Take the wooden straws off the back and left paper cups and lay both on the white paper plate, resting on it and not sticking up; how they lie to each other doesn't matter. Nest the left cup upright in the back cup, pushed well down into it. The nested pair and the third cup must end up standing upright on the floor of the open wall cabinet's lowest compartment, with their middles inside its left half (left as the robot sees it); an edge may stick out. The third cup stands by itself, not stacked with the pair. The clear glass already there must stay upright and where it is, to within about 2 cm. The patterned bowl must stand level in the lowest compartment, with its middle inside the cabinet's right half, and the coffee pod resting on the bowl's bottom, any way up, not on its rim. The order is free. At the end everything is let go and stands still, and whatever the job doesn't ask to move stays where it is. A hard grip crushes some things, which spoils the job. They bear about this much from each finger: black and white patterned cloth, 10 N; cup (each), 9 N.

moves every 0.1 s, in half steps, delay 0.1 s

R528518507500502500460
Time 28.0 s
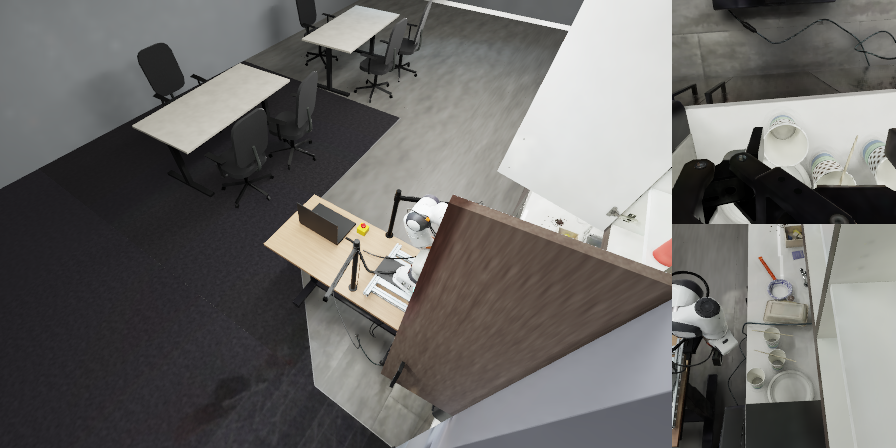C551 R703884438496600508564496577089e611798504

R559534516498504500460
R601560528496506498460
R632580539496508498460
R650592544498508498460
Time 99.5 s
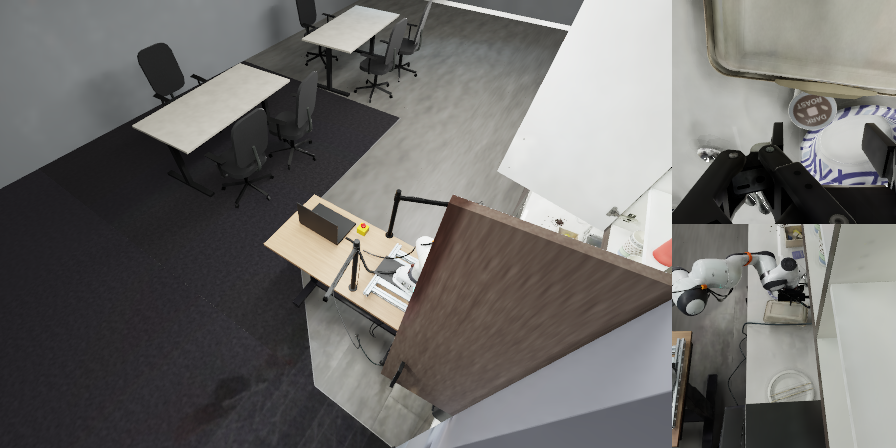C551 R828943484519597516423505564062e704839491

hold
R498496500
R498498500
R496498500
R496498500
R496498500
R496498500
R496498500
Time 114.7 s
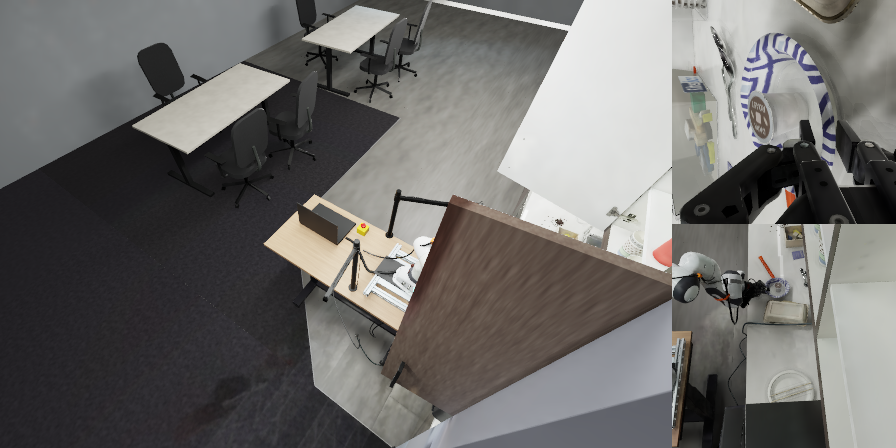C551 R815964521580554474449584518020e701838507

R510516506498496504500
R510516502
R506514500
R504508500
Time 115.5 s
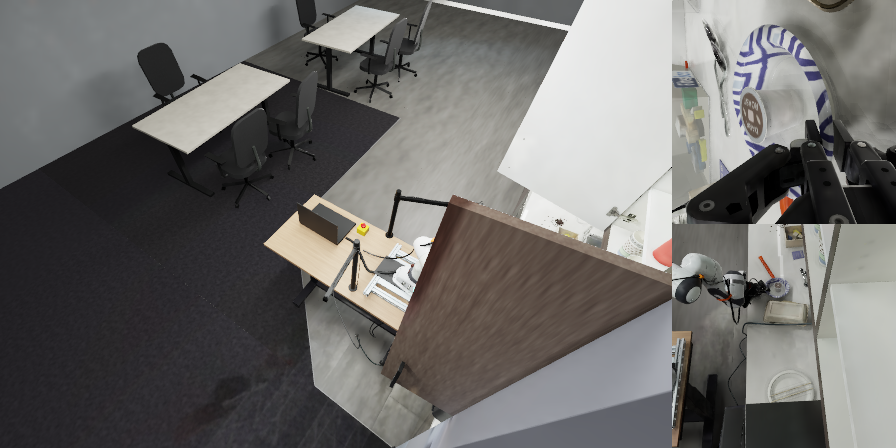C551 R817966522579556475447583517016e703840507

R504504498
R506506498
R510510498
R512512498
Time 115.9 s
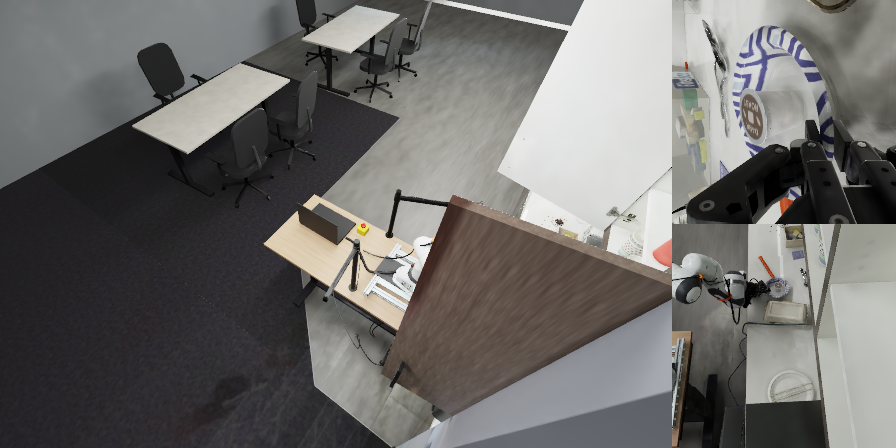C551 R818966522579556475447583517016e703841507

R512512498
R508510498
R506508498
R502506498
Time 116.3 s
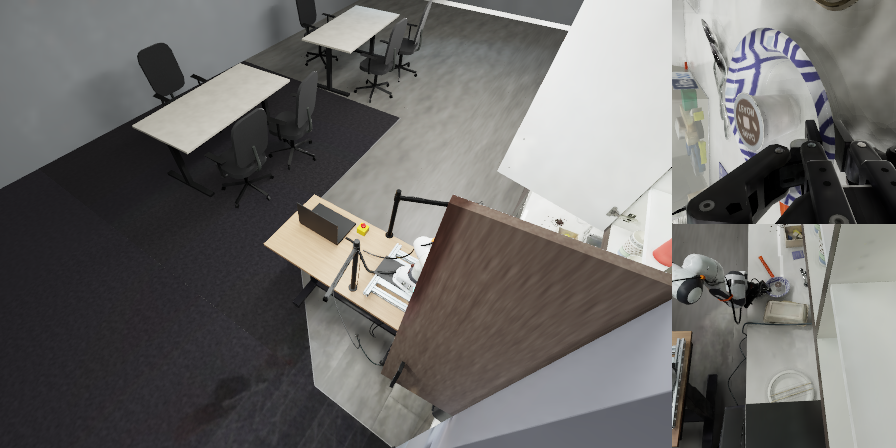C551 R819967521579556475447583517016e704842507

R500506498
R500498498
R502490498
R502482498
R504474498
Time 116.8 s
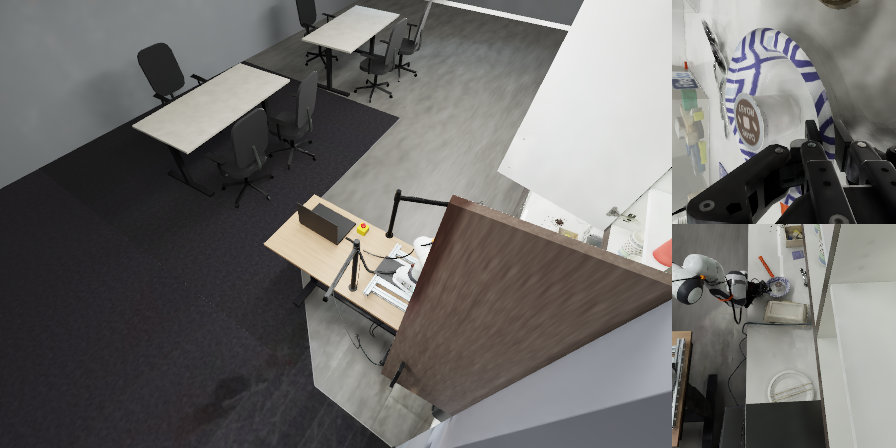C551 R819967521579556475447583517016e704842507

R502464496
R502456496
R498444496
R496436496
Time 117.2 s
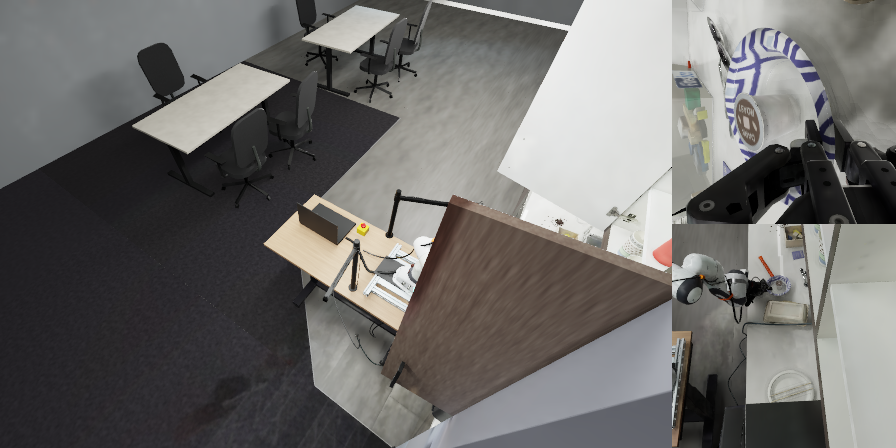C551 R821965522579556475447583517016e703841507

R492446494
R486462493
R482476491
R480486489
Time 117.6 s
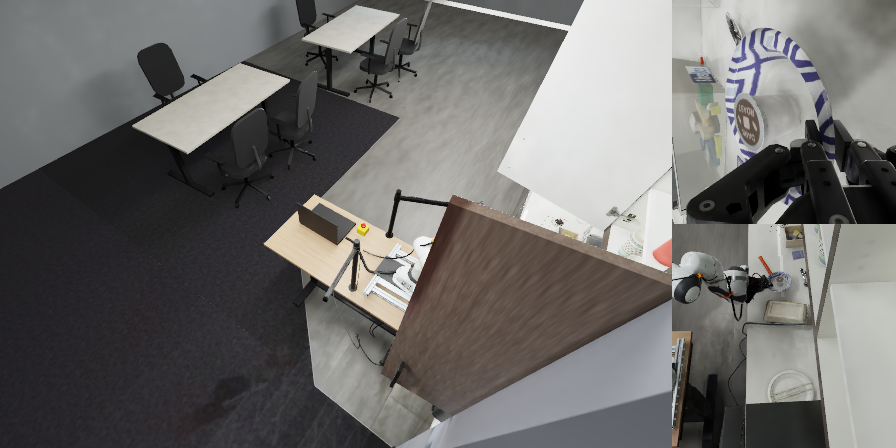C551 R823959522580555475447583517016e702839507

R480488489
R482486491
R484484491
R490486492
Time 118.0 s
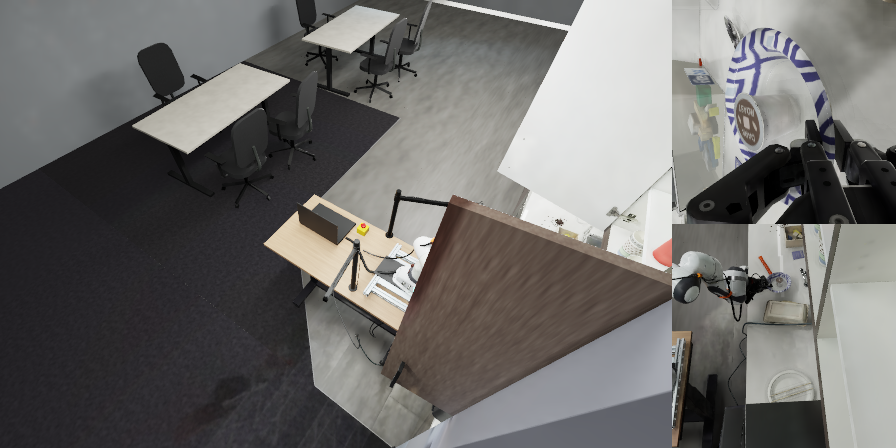C551 R821959522579556475447583517016e701838506

R494490494
R498496498
hold
R502504502
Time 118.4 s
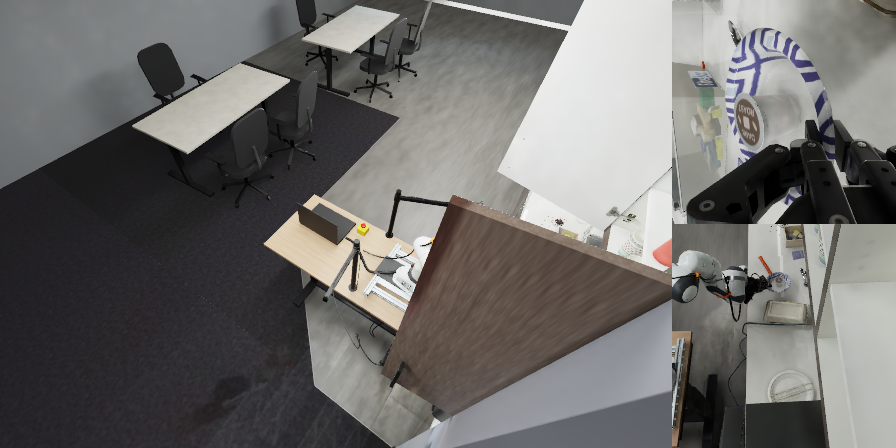C551 R820957521579556475447583517016e700835506

R504504502
R504502502
R504502502
R504502502
R504504504
R502504504
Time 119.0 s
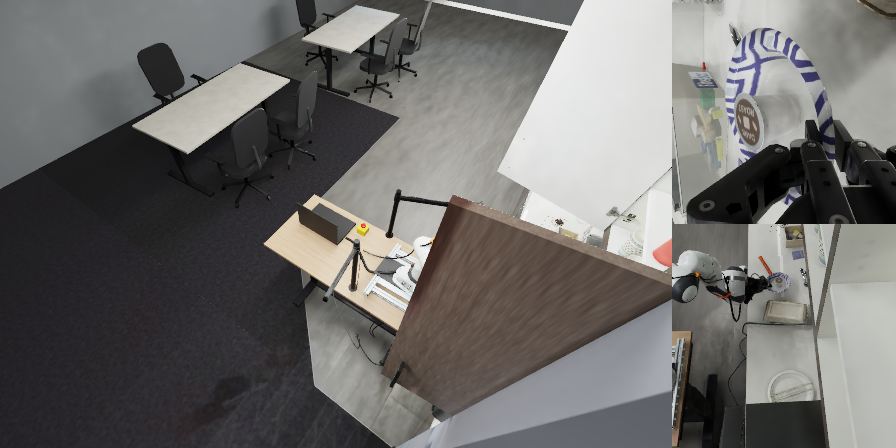C551 R820957521579556474447583517016e700835506

R502504504
R502504502
R502504500
R504504500
R504504500
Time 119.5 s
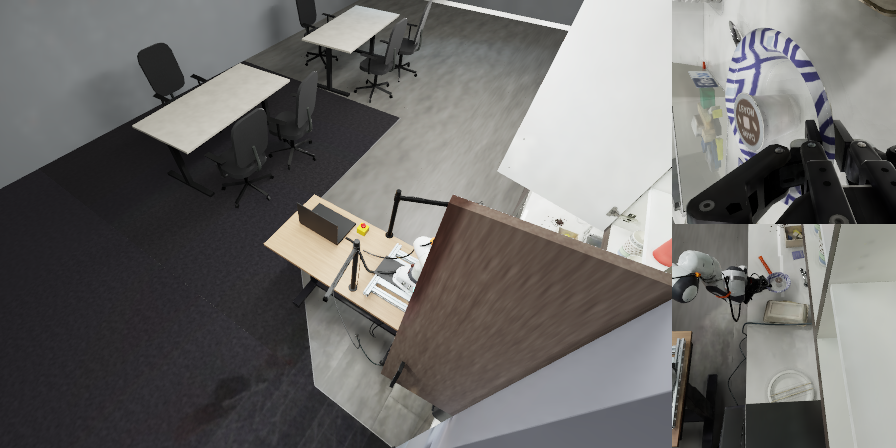C551 R820957521579556474447583517016e700835506

R504502502
R504500502
R504500502
R504500502
hold
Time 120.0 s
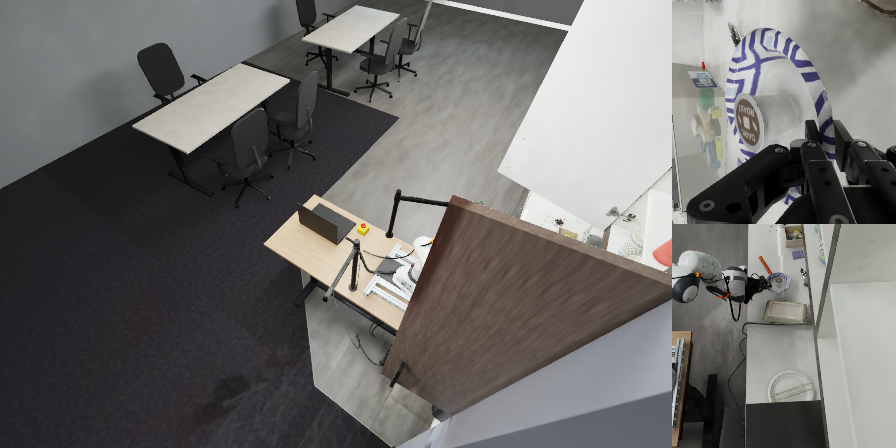C551 R820957521579556474447583517016e700836506

hold
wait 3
R498464496
R496430494
R492394490
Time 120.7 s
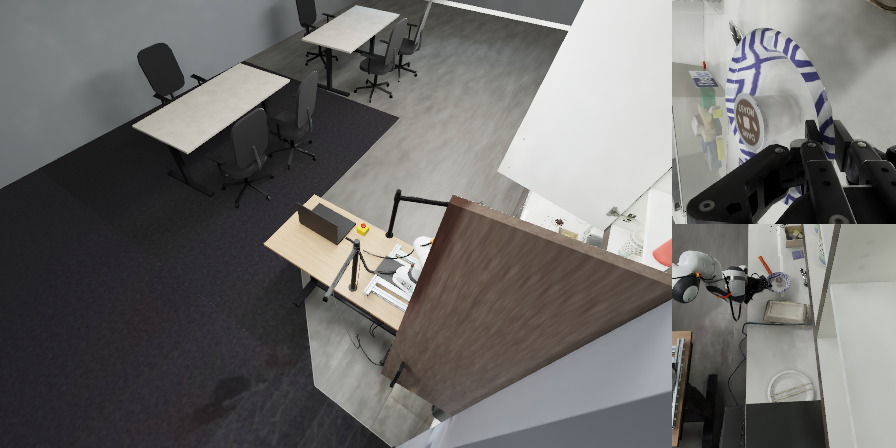C551 R821956521579555474447583517016e700835506

R483368487
R465360471
R446362456498500506500
R417378421498506506500
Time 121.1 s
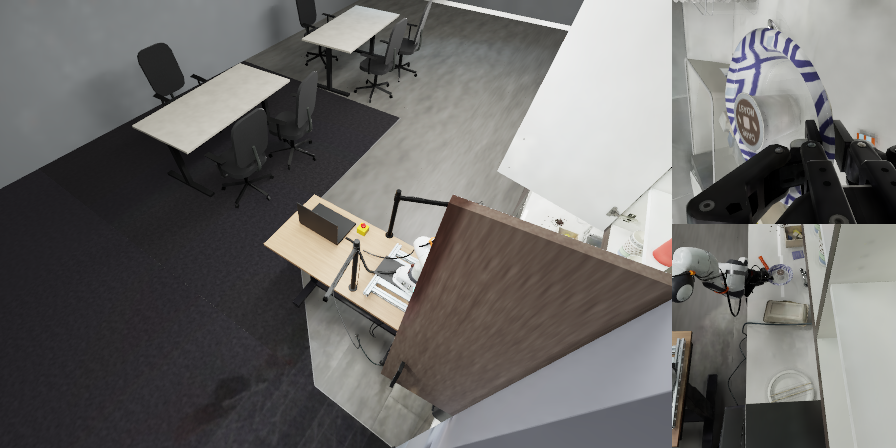C551 R823940520580554475449584518016e695827504

R393392392498512508500
R375410369498514508500
R362418360500516508500
R356422356500516506500
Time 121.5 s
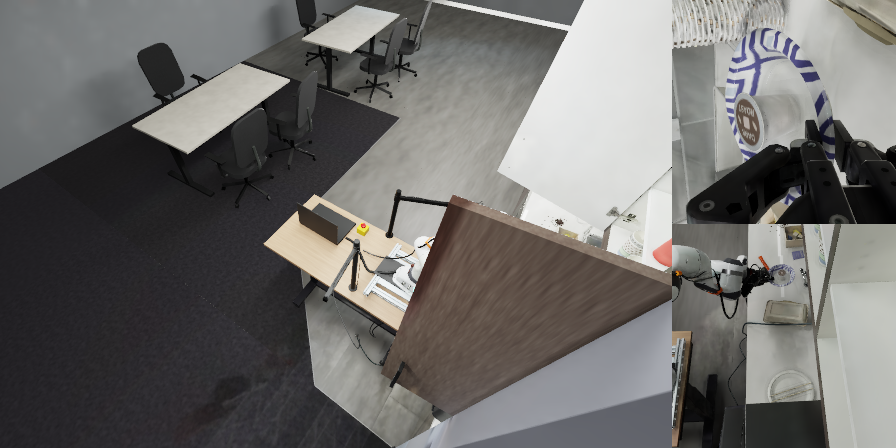C551 R814925506578554470450584521016e684814498

R354422358500516506500
R356418364500514504500
R358416368500514504500
R361408374500512502500
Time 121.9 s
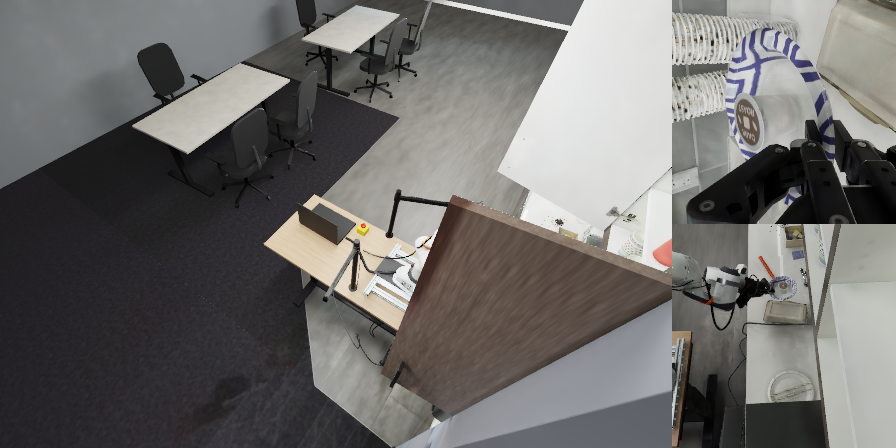C551 R799915484574556462451583526016e669804492

R361404378502512502500
R361396386502510502500
R363392392502506502500
R366386399
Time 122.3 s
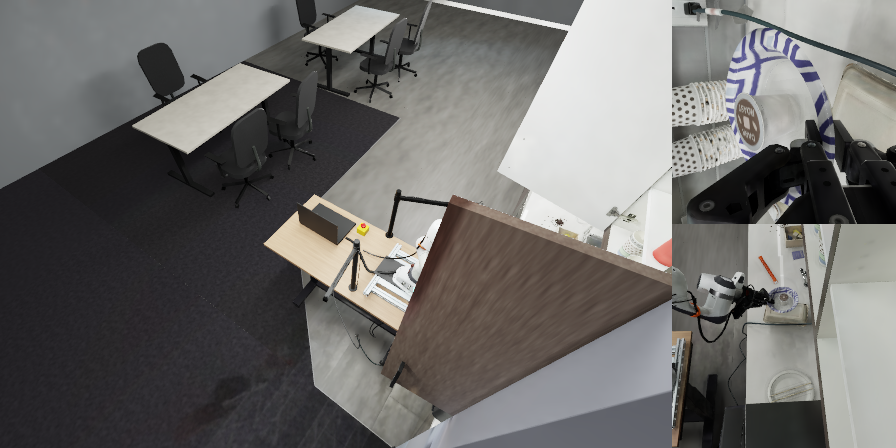C551 R784902464571556456452583529016e651797486

R368382405
R370376413e316500510
R373374419e321510523
R377372425
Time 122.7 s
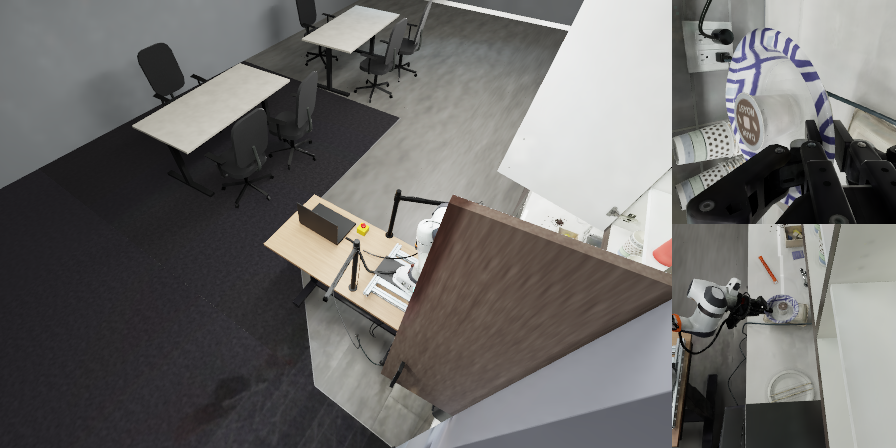C551 R769884446569557455452582530016e629795484

R379372429
R381374433
R381378435502494498500
R381382435502494500500
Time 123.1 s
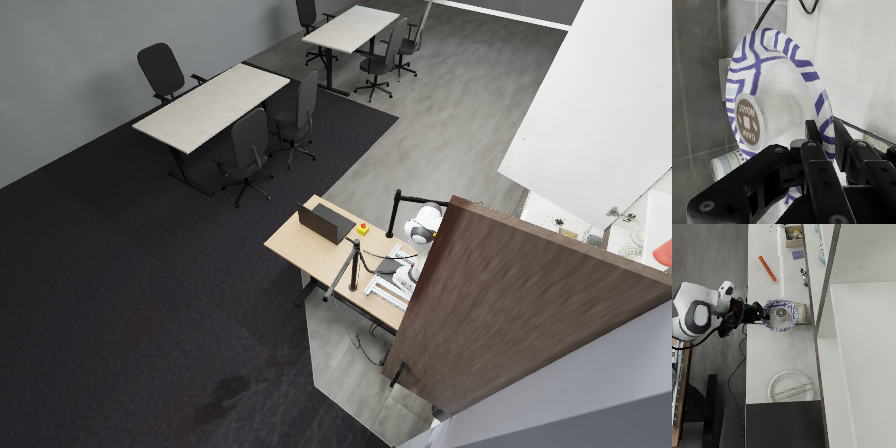C551 R755863431569556454453583530016e608798487

R383386441504492500500
R392390444504492500500
R398390442506490500500
R405388434506492500500
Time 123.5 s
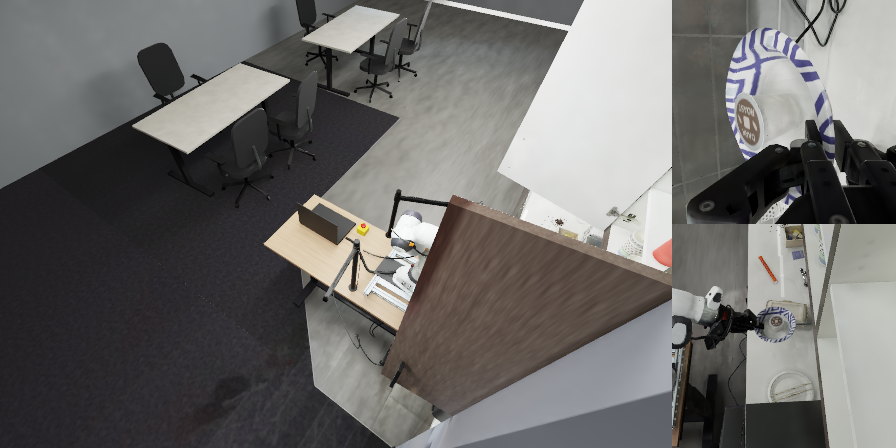C551 R739844417568556453453583530016e587808482

R413388428506490500500
R419388421506490500500
R425390417506490500500e466546449
R430390411506490500500e482532449
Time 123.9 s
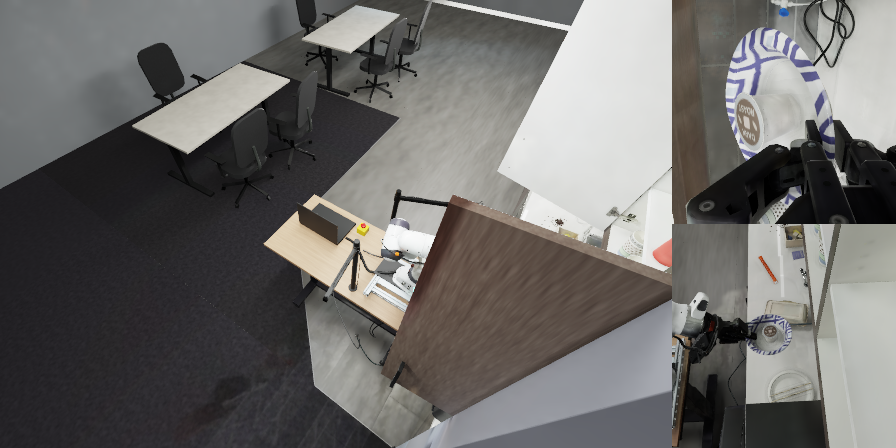C551 R724825403568556453453583530016e575818477

R434390405504492500500
R438392400504492500500
R442392398504492500500
R448392392506492500500
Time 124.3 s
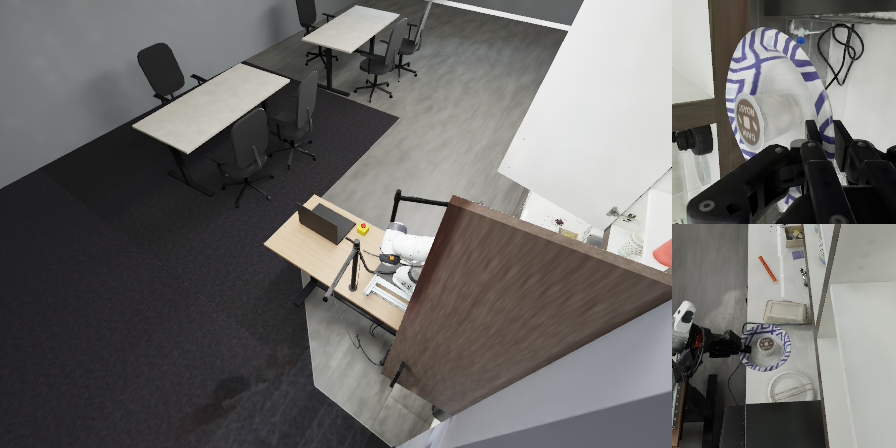C551 R711807388568556453453583530016e573821473

R451392388506492500500
R491412380504492502500
R531432375504492504500
R583468384504494504500
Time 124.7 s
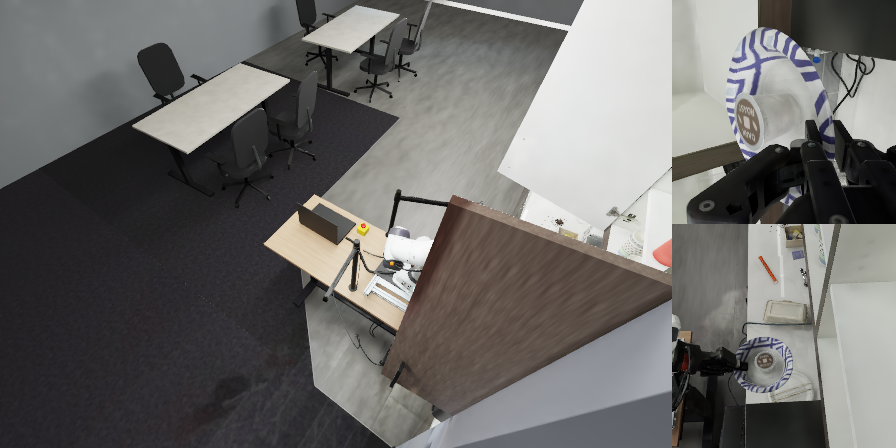C551 R702791372570555454454584530016e577820465

R618494395502496506500
R636510408502498506500
R639514412
R635514412
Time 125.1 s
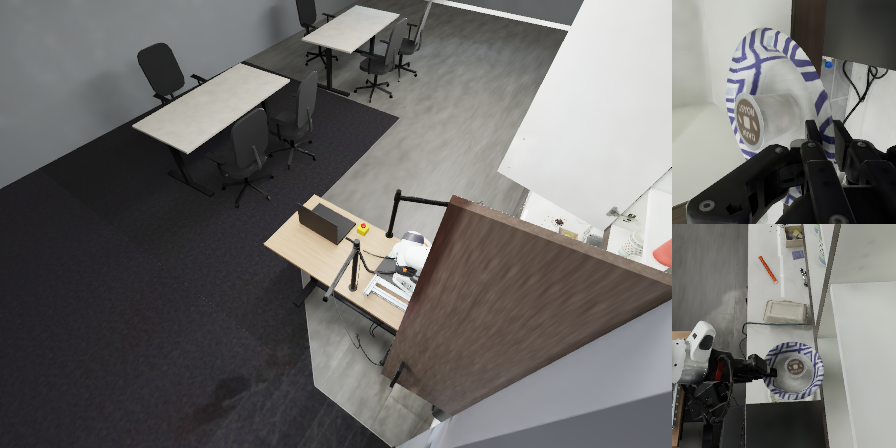C551 R715790358570557457452582531016e591815453

R630514411
R623514415
R617516419
R588516438
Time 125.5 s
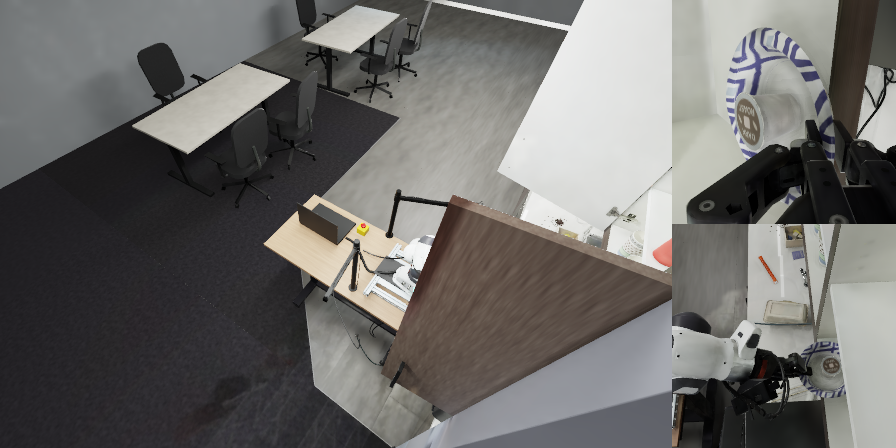C551 R734794347569558457452582532016e608811446

R562518455
R537520470
R521526477
R515532483
